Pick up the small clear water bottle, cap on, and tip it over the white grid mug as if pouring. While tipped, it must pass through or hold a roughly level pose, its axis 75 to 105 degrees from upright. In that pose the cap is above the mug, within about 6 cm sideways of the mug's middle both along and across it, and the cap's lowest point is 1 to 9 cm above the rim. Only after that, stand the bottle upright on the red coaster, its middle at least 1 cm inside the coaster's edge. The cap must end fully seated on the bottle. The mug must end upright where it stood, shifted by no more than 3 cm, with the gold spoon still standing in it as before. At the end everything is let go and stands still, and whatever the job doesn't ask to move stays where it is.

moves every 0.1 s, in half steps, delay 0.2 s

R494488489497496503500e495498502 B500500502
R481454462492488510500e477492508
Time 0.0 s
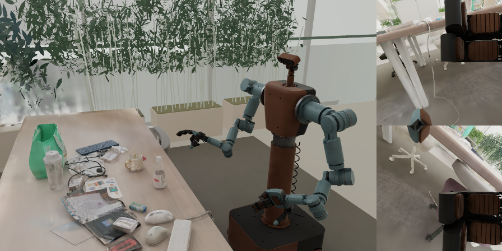C521 R497741787445568452559492420145e589713817 L600765611437547438433509574147e683718627 E500532

R474420428486476513500e458482513
R476396403481466518500e444474520
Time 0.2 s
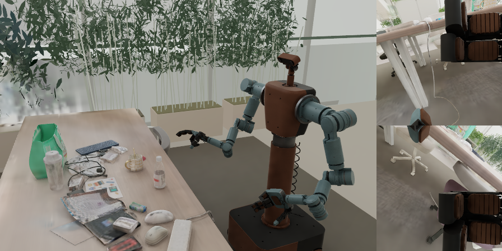C521 R496737783445566448563491423145e587712818 L600765611438547438433509574147e683718627 E500532

R491394392482460516500e437468521
R511408392485456511500e438464524
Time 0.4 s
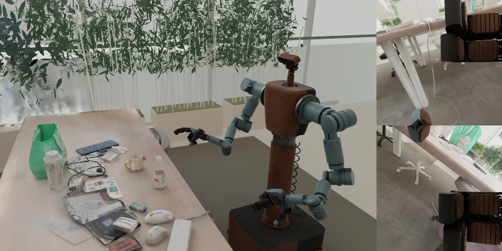C521 R493727772449558436573490433145e582709820 L600765611438547438433509574147e683718627 E500532

R527428405489458506500e443462526
R536452426496464500500e451464523
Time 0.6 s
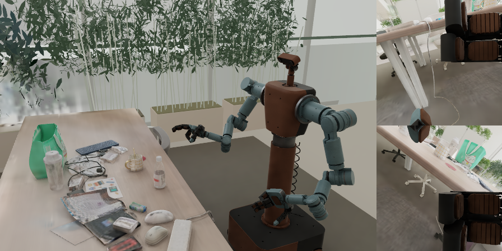C521 R494717759460551424584488447145e575706823 L600765611438547437433509574147e683718627 E500532

R533472449496472498500e464472519
R520484474498484499500e480482511
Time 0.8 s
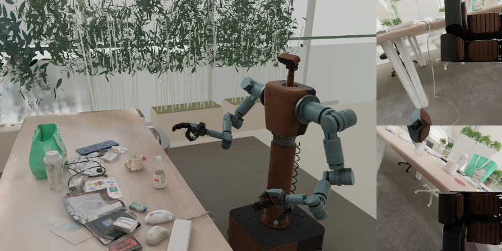C521 R499712750471550418591487460145e570702825 L600765611438547437433509574147e683718627 E500532

R505494493e491492505
R498496499
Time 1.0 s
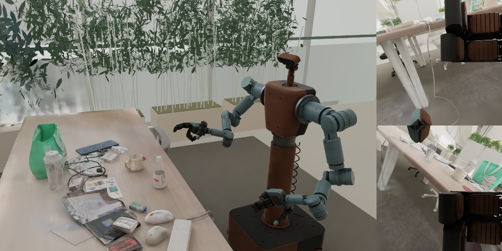C521 R501710747477549416593486467145e568700826 L600765611438547437433509574147e683718627 E500532

R497496501
R497496503
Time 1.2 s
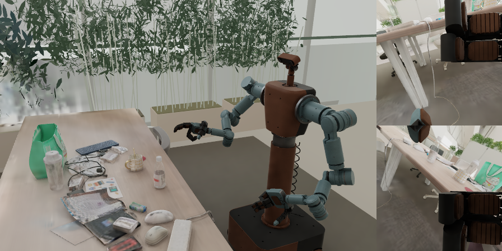C521 R502710747478549416593486467145e567700826 L600765611438547437433509574147e683718627 E500532

R497496501
R497496501
hold
B505502504
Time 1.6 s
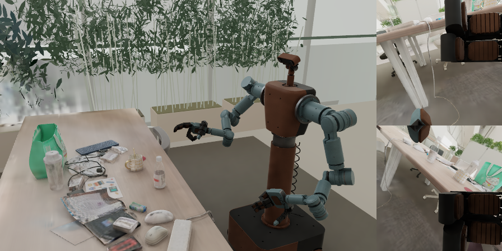C521 R501710747478549416593486467145e567700826 L600765611438547437433509574147e683718627 E500532

B509504506
B514506508
B516508509
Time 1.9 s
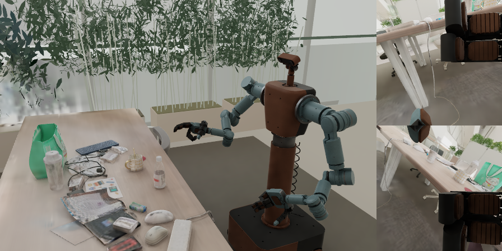C521 R501710746478549416594486468145e566700826 L601765610438547437433509573147e682718626 E500532

B517508510
B517508510
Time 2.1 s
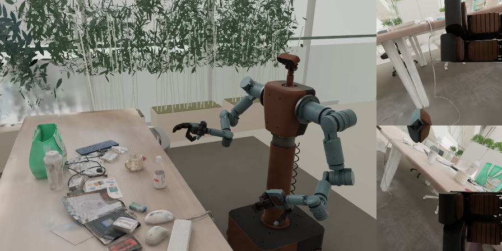C521 R499710743479549415594486468145e564700823 L600765608438547437432509573147e682718625 E500532

B517508510
B518508510
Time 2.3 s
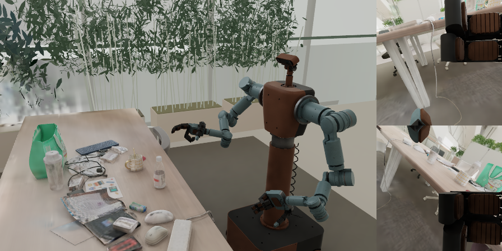C521 R497710740480549415594486469145e561700821 L599765606439547436431509572147e681718624 E500532

B518508510
B518508510
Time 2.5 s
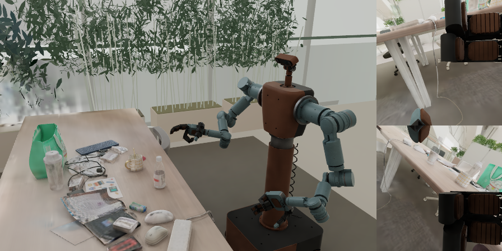C521 R496710736480549415594486470145e559700818 L599765604440547436431509571147e680718622 E500532

B518508510
B517508510
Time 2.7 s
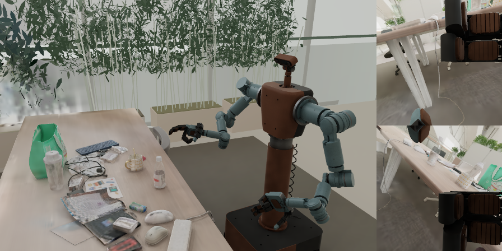C521 R494710733481549415595486471145e556700815 L598765601440547435430509571147e680718621 E500532

B517508510
B517508510
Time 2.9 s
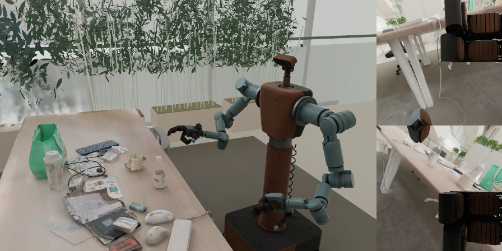C521 R492710730482549415595486472145e553700813 L598765599441547434429509570147e679718619 E500532

B517508510
B517508510
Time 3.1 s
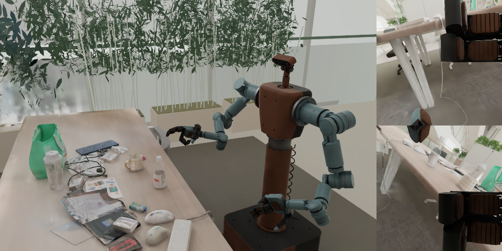C521 R490710726483549414595486473145e551700810 L597765597441547434429509569147e678718618 E500532

B517508510
B518507510
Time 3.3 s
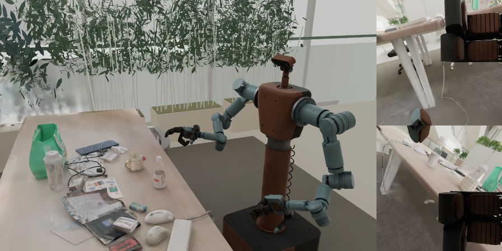C521 R488710723484549414596486474145e548700807 L597765594442547433428509569147e678718616 E500532

B518507510
B518508510
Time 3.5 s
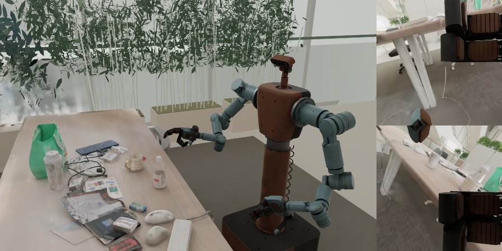C521 R487710720484549414596486475145e546700804 L596765592443547433427509568147e677718615 E500532

B518508510
B517508510
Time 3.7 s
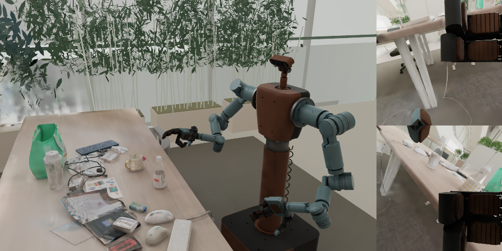C521 R485710717485549414596486476145e543700802 L596765590443547432427509567147e676718613 E500532

B517508510
B517508510
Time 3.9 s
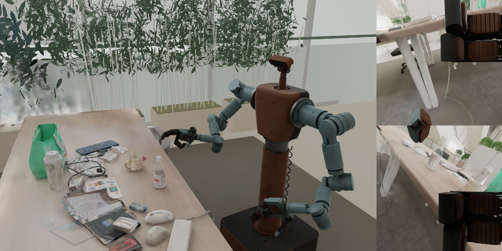C521 R483710713486549414596486477145e541700799 L595765587444547432426509567147e675718611 E500532

B517508510
B517508510
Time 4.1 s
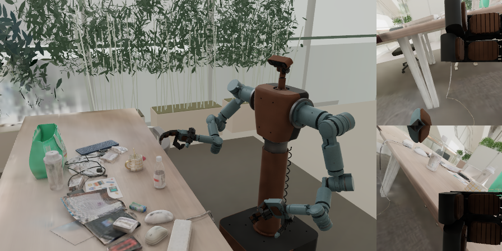C521 R482710710487549414596486477145e539700796 L595765585445547431425509566147e675718610 E500532

B517508510
B517507510
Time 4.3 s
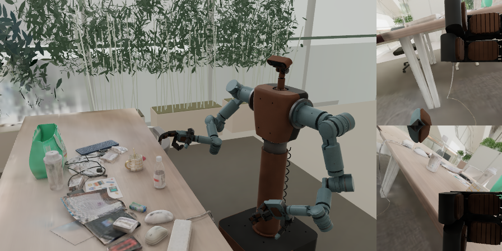C521 R480710706488549414597486478145e536700793 L595765583445547431425509565147e674718608 E500532

B518507510
B518507510
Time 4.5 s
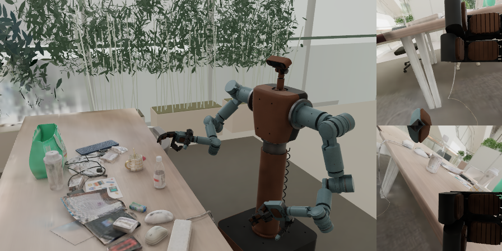C521 R479710703489549414597486479145e534700790 L594765580446547430424509565147e674718607 E500532

B518508510
B518508510
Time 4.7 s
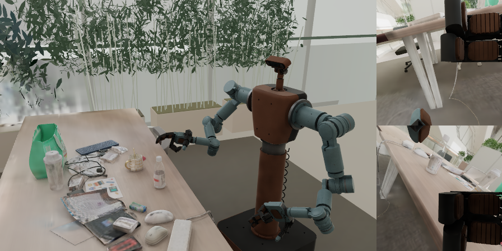C521 R477710700489549413597486480145e532700787 L594765578447547430424509564147e673718605 E500532

B517508510
B517508510
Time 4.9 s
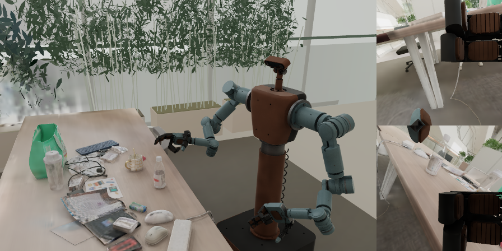C521 R476710696490549413597486481145e529700784 L593765576447547429423509563147e672718604 E500532

B517508510
B517508510
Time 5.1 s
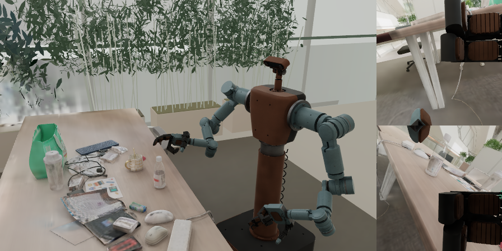C521 R474710693491549413597486482145e527700781 L593765574448547429422509562147e672718602 E500532

B518508510
B518508510
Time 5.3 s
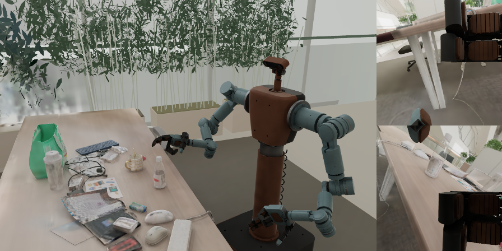C521 R473710689492549413598486483145e525700778 L593765571449547428422509562147e671718600 E500532

B518508510
B517507510
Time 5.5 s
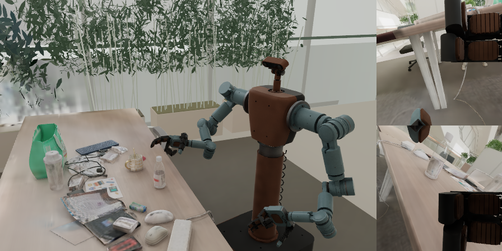C521 R472710686493549413598486484145e523700775 L593765569449547428421509561147e671718599 E500532

B517507510
B517507510
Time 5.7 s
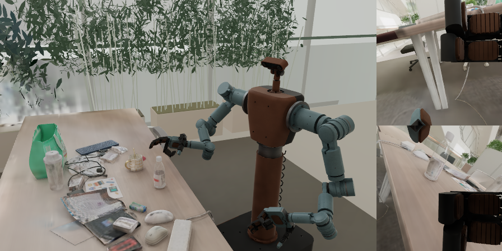C521 R470710682493549413598486485145e520700772 L593765566450547427421509560147e670718597 E500532

B517508510
B518508510
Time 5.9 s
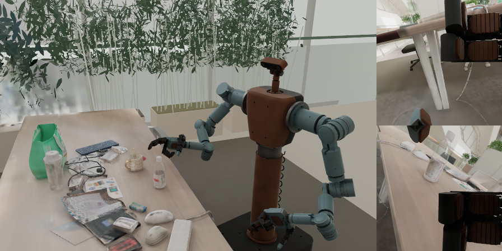C521 R469710679494549413598486486145e518700769 L592765564451547427420509559147e670718596 E500532

B518508510
B518508511
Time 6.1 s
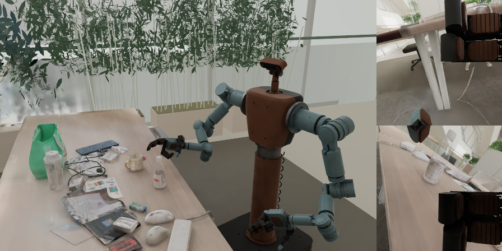C521 R468710675495549413598486487145e516700766 L592765562451547426419509559147e669718594 E500532

B518508510
B517508510
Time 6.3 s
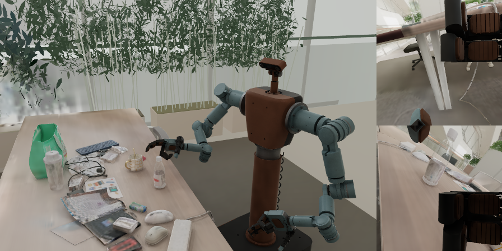C521 R466710672496549413598486488145e514700763 L592765559452547426419509558147e669718592 E500532

B517508510
B513505507
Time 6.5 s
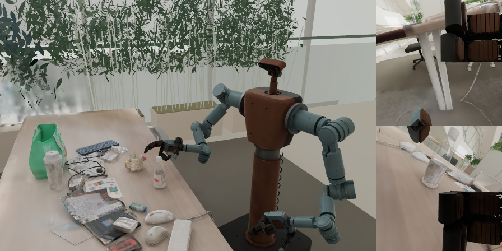C521 R465710668497549413598486489145e512700760 L592765557453547425418509557147e669718591 E500532

B508503505
hold
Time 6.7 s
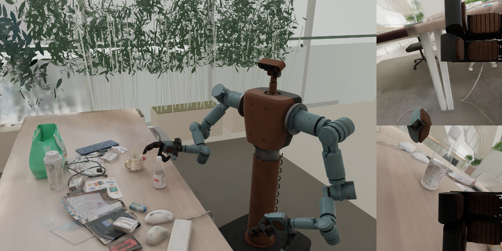C521 R464710664498549413598486490145e510700757 L592765555454547425418509556147e668718589 E500532

hold
hold
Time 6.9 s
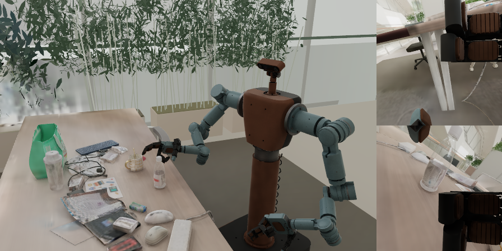C521 R464710663498549413599486490145e509700756 L592765554454547425418509556147e668718589 E500532

hold
hold
